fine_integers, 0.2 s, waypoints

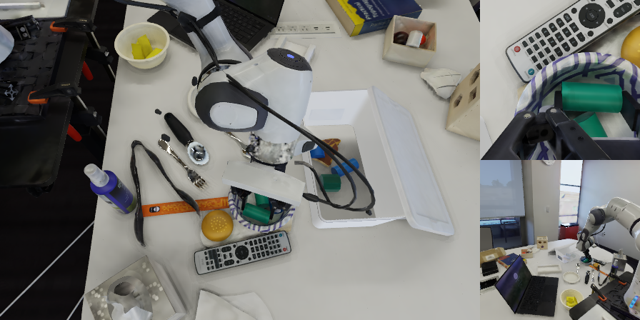R 590 -350 39, -13 -39 -91, -92 38 -4, 59. Camera 537 -553 689, 3 45 -89, 100 -6 0
59032,-35026,3851,15390,-23244,3730,5936

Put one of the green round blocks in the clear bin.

59154,-35064,3631,15280,-23250,3570,1974
